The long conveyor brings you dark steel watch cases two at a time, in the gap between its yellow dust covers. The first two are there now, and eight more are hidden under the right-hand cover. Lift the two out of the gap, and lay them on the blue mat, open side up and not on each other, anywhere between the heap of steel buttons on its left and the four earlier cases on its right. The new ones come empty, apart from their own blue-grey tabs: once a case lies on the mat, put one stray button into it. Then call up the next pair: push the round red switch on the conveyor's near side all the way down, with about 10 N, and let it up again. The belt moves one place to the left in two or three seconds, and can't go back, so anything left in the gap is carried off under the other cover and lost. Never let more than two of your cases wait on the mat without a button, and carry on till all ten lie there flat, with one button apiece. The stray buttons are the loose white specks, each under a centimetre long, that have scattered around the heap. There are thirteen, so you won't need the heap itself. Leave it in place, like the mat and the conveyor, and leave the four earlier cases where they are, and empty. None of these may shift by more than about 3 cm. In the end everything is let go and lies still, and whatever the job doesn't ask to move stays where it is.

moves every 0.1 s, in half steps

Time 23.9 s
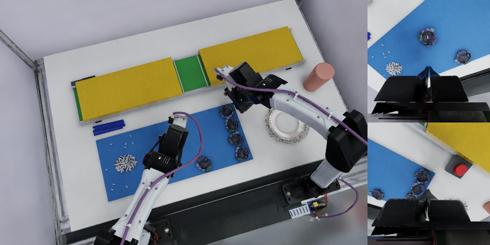C573 R550743340474593525573502568000 L492742296506590544598503482002

R520458622500516496500 L644488484547512485499
R503462613510506506500 L611486493534502483499
R495462615519502514500 L594476512527494483499
R510482584515498510500 L582480528522490481499
R519494563509498504500 L576496526516490484499
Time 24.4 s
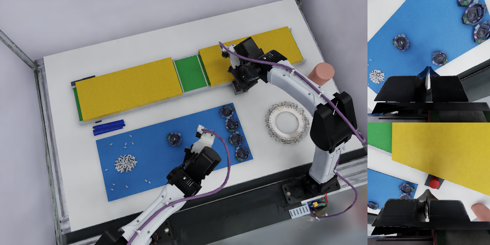C573 R556745360480595524579501561000 L514745291513581557596504472002

R508488544509496504500 L568512515508494489499
R495476532510496506500 L556522506502496492499
R487464530513496507500 L540510510502494492499
R487464530513496507500 L530496513506494490499
R487464530513496507500 L525484516508494489499
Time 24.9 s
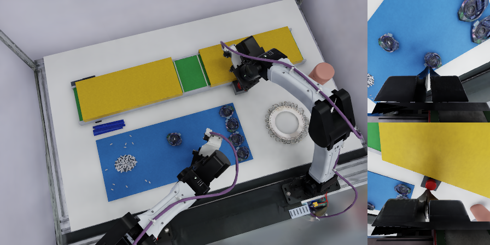C573 R557746361481596523579501561000 L519750290513582555596504471002

R487466530514496508500 L523482517508494489499
R489470529513498507500 L521484513507496492499
R494476522510500506500 L521484513507496492499
R496480514507500505500 L518484513505496493499
R498486508 L516486512503498494499
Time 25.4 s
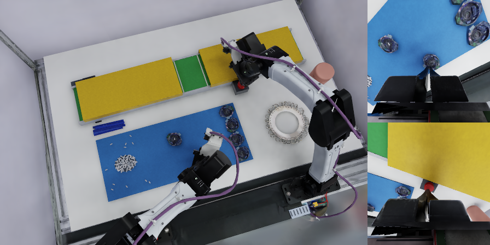C573 R556744364479594527578500562000 L520750290514581557596502473002

R499490503 L512488509504498495499
R498490501 L509490509
R498490501 L505496504
R499492498
R499492498
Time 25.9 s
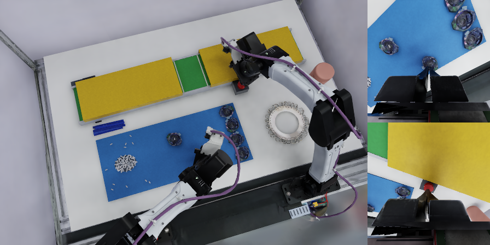C573 R556744365478594527578500562000 L522748292515580559597501474002

R499492498
R499492498
R499494498
hold
hold
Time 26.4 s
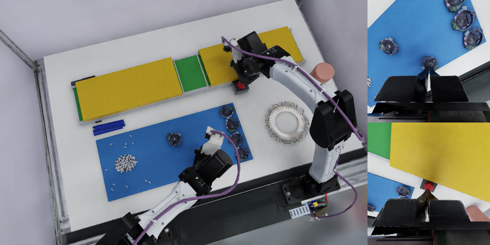C573 R556742365477593528578500562000 L522748292515580559597501474002

R501504497
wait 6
R501510497 L503514496
R501516497 L508528493
R501528497 L508534493
R503538496 L501536493
R503548496 L490528494
R501552497 L484522493
